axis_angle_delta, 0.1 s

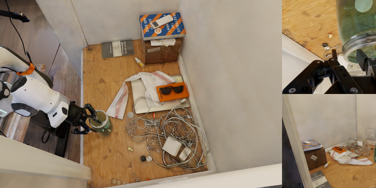R 530 -164 165, 61 -18 -77, 29 96 1, 40. Camera 731 -393 946, -1 45 -89, 100 2 0

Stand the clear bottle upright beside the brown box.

position: 1.9 0.7 3.5; rotation: -0.39 0.68 0.62 2.3; gripper: 4.7
